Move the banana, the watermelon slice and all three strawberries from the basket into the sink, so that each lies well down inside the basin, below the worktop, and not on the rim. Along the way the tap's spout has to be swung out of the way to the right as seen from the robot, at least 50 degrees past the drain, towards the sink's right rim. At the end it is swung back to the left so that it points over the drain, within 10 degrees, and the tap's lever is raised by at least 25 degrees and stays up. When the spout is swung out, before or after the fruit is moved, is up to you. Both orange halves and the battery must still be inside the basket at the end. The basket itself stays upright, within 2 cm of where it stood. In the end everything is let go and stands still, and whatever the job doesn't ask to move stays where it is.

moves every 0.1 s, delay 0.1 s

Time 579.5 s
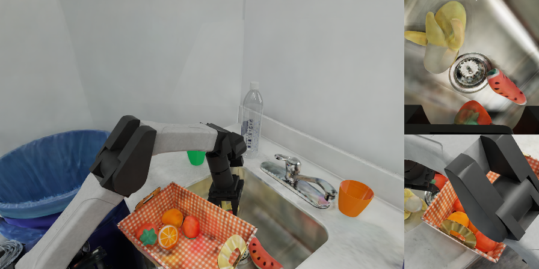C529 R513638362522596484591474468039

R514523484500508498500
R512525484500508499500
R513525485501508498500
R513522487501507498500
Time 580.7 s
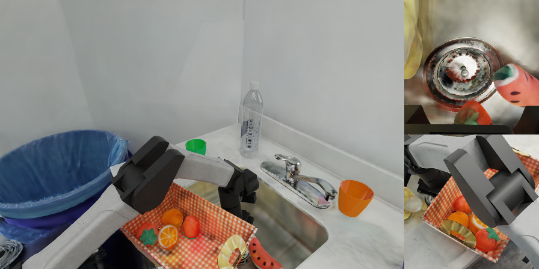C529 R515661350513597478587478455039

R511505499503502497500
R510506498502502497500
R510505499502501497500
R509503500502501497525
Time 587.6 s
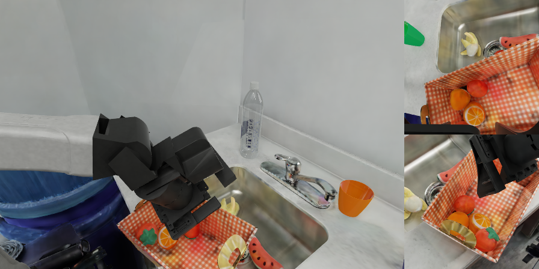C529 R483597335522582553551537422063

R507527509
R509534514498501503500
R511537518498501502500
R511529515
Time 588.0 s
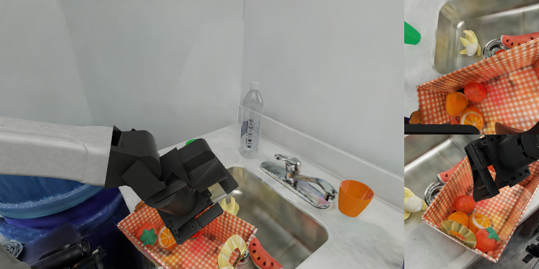C529 R484605339520582553552537423063

R511529515498502501500
R512527515498503500500
R510523513498503500500
R508525513498503502500
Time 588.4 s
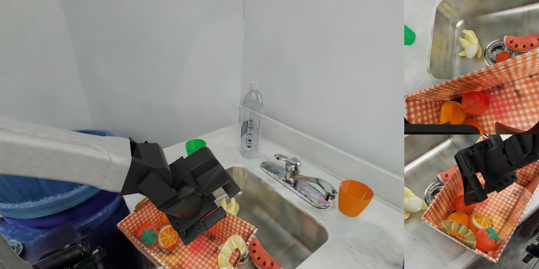C529 R486612343520582554553537424063

R508524511498503502500
R507520509498503501500
R505520508498503502500
R504519507498503502500
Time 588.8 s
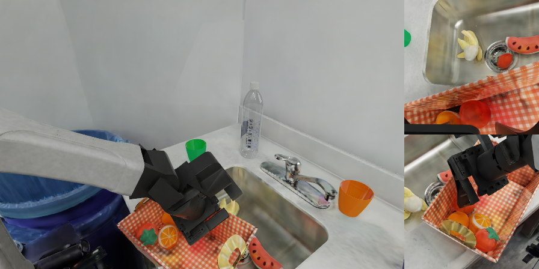C529 R487616346521582554553537423063

R505519507498502502500
R503517506497502502500
R502516505497502502500
R501516505497502502500
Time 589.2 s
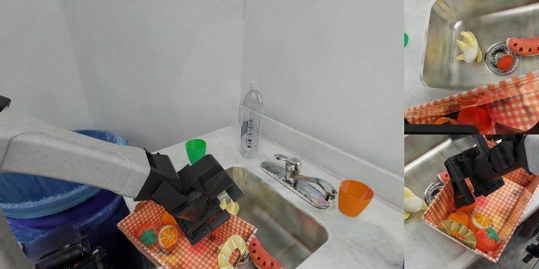C529 R489619347521582554553537423063

R502518505497502503500
R501519505497502503500
R500517504497502503494
R500513502498502503494
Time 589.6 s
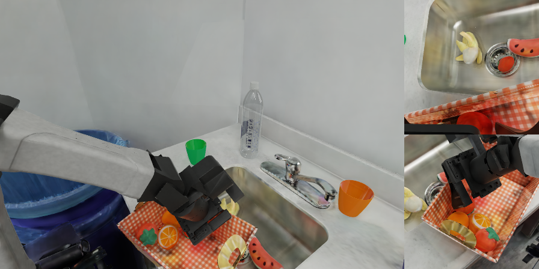C529 R489621349521582554553537423059

R500511501498502503488
R500510501498502503488
R499511501497502503488
R499510501497502503488
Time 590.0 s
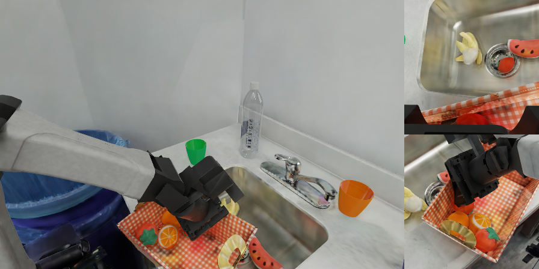C529 R490621349522582554553537423042

R499509500498502503494
R499507500498501502488
R499505500498501502494
R499505500498500502494
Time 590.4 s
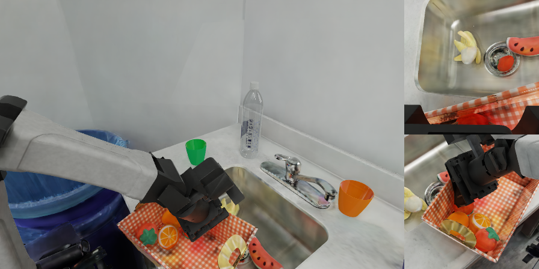C529 R490623349521582553551537422039

R499505499498500501494
R498505500498500501504
R498505500
R498505499
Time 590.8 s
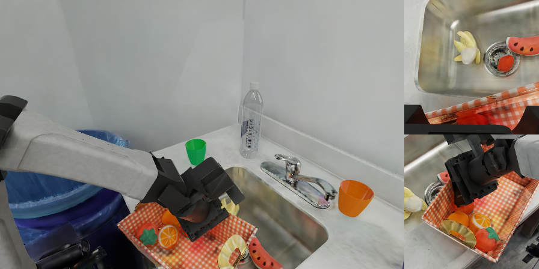C529 R490623349521582553550537422039

R498505499
R498505499
R498505499
R498505499
R500494495
R503484491
R506470486
R508457483
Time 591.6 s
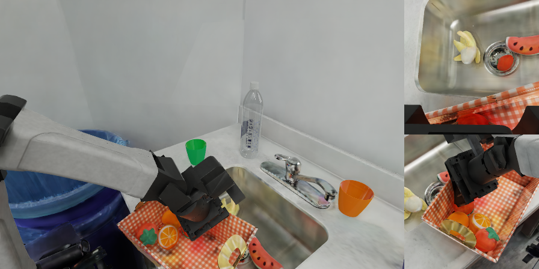C529 R490620349520583552550537421039

R508441485498504500500
R503431490497508501500
R502428505495514502500
R504428514494520502500
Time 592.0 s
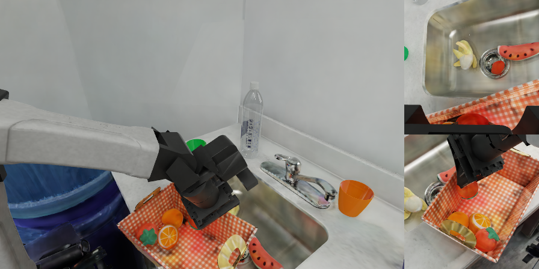C529 R496604346524584548544534417039

R508447524494521503500
R511470526494521505500
R515494523493522508500
R516512521493521508500
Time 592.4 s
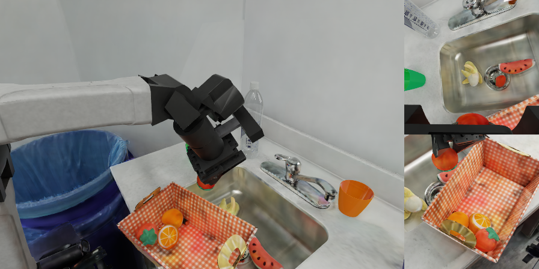C529 R503589358534585540530531410039

R517515521494520505500
R520513523496519502500
R515504515498514500500
R516508514499513499500
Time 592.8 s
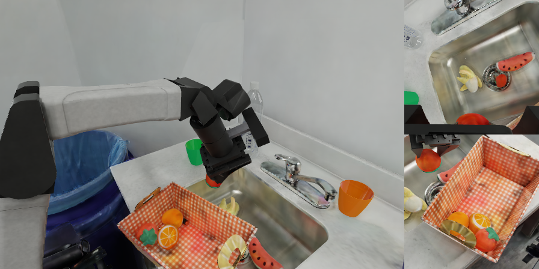C529 R508597367534589529514526404039

R516513514500514498500
R521519520500515496500
R518513518501511496500
R517516518501510495500
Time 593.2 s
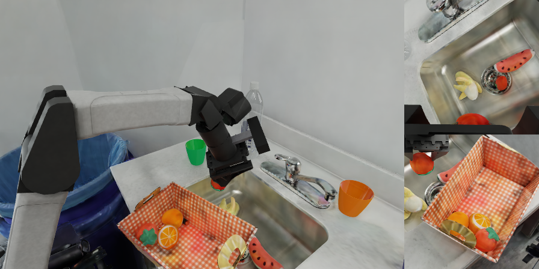C529 R510606371536591522502523403039

R518516517502511494500
R521523519502513493500
R515520515502510495500
R510528512501511497500
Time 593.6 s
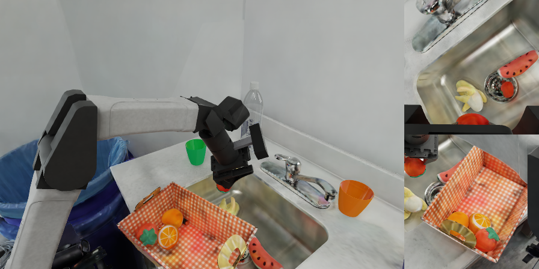C529 R515613376542589518493523403039

R509531510501512497500
R511536511501513495500
R509527509501510496500
R510528508502510496500
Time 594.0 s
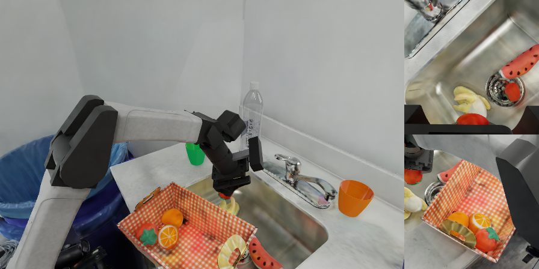C529 R515625378545589512484522404039

R514528507503510495500
R517533508503512494500
R513527506502509495500
R515528505502508496500
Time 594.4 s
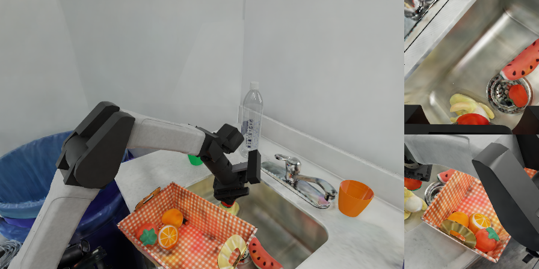C529 R518635380549587508475523406039

R520527504503508497500
R526528505504508496500
R530531505503507497500
R533526504504507496500
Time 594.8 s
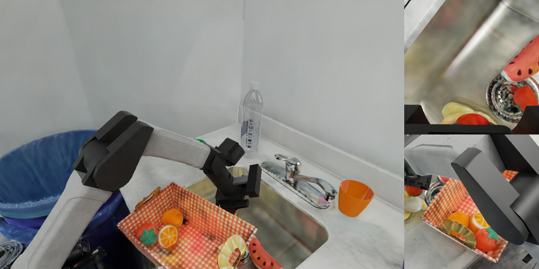C529 R521648381549587505470523407039

R533514503504506496500
R526516504505504498500
R519517507505502499500
R514516511505500499500
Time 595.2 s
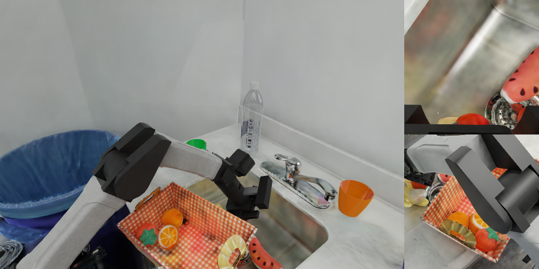C529 R530653377552585500463523410039

R509513513506499500500
R506513514506499500500
R503513515506498501500
R501513515506498501500
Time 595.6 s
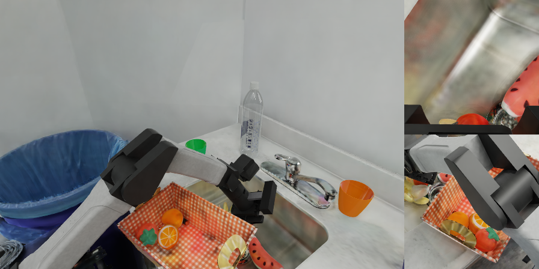C529 R534656377554584499462523411039

R499514516506497502500
R498514516506497503500
R497515516506497503500
R495512515505497504500
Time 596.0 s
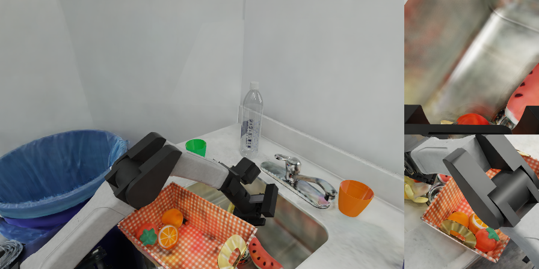C529 R535660377554584500461525411039

R496505513504497503524
R496500512504497502524
R496500512504497502516
R497500509503497502500
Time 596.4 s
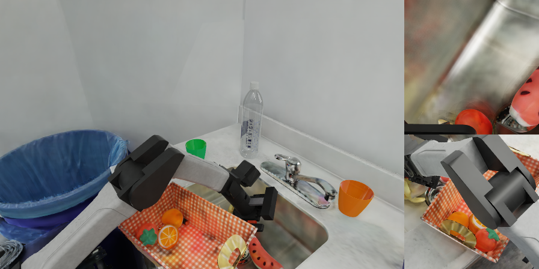C529 R534662379553585502462526411064

R497500507502497502500
R498500505502498501500
R498500504
R499500502
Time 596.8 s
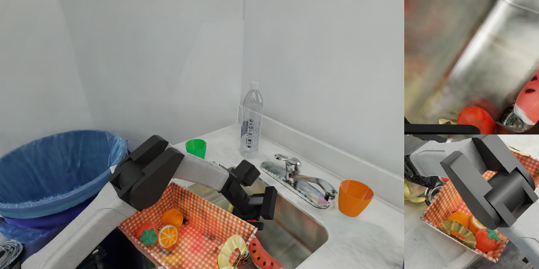C529 R534662380553585504463527411062

hold
hold
hold
hold
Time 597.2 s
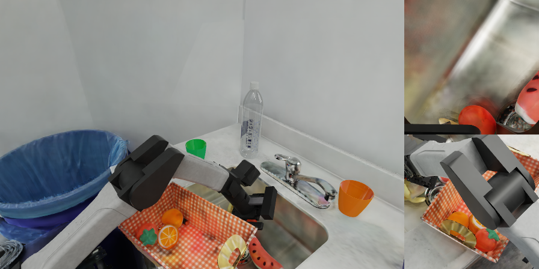C529 R534662380552585505463528411062

R493483499500498500500
R486467497500497500500
R473449494499493501500
R463432493499490502500
R464418493499486502500
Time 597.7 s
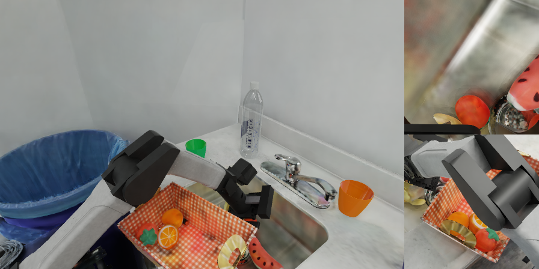C529 R526656379548587507466525409062

R480432494500490500500
R482434490500489501500
R480437484497486506500
R476433479495482510500
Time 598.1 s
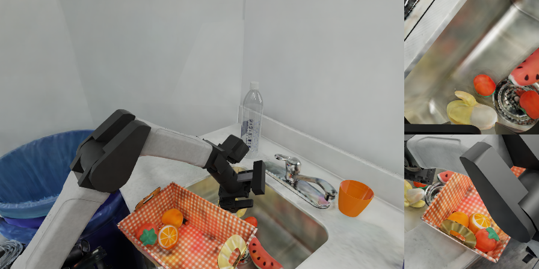C529 R520637381546588515479527406062

R478421476495480512500
R488432479498485507500
R486429474498485508500
R475433466498482510500
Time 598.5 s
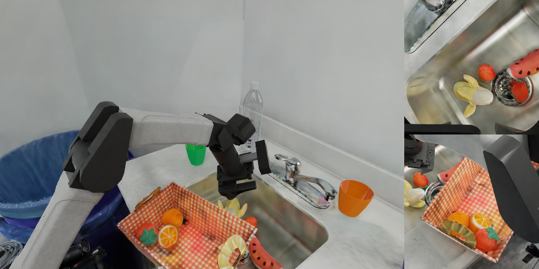C529 R517619379535591521493525403062

R467430461498479512500
R460433453500478513500
R465449460499484510500
R462449458501483509500
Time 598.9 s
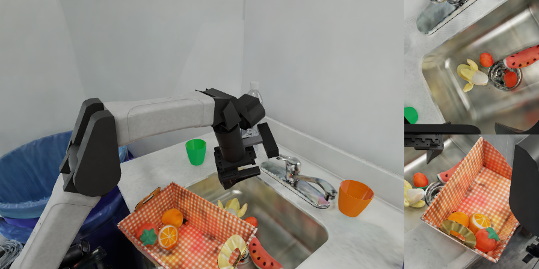C529 R510604371519594528509526404062

R462459458502483508500
R459464456504483508500
R461468453505484507500
R470476463504489504500
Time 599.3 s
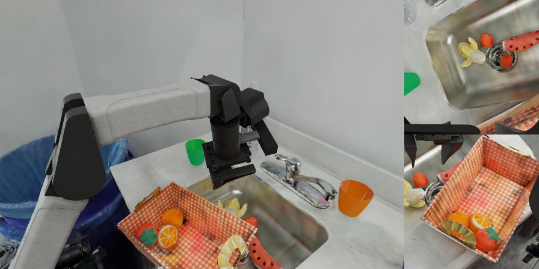C529 R500596361505594533520531407062

R471483466504489503500
R469489465505488504500
R465491459506487505500
R474489465505491502500
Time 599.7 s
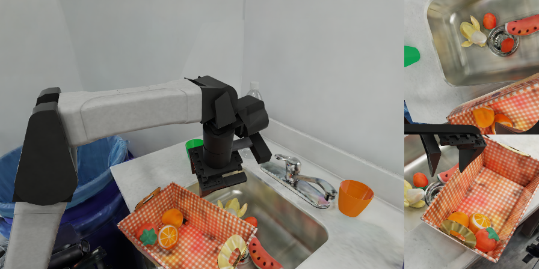C529 R491595353493593537528538412062

R474489466506491501500
R472490467506490500500
R469492465507489501500
R474492468506491501500
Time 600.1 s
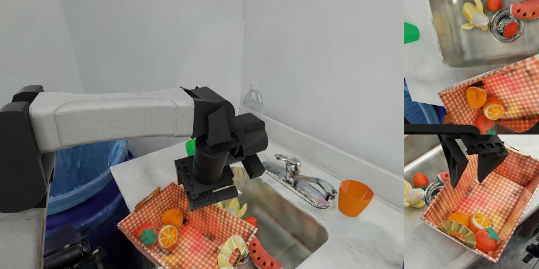C529 R484595344485590542533544417062

R478492472505492500500
R480492476505493499500
R480493478504494499500
R482492480503496499500
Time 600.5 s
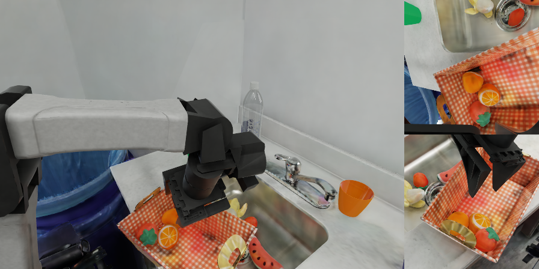C529 R479596338480587546537550422062

R484492483502496499500
R486492485502497499500
R487493485502498499500
R487493484502498499500
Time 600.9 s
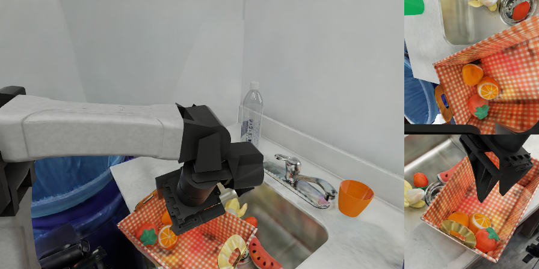C529 R477596335478585547539552424062

R487492484
R488492487
R490492489
R491492491
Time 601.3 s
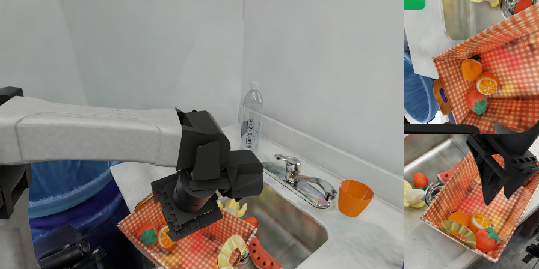C529 R475596333476584548540554426062

R493492492
R493493492
R493493492
R494493493
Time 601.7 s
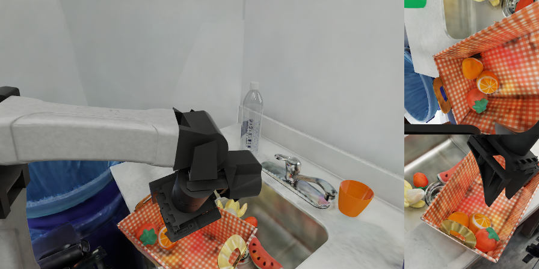C529 R474595332477584549541554426062

R497496495
R499500497
R500502498
R500503499
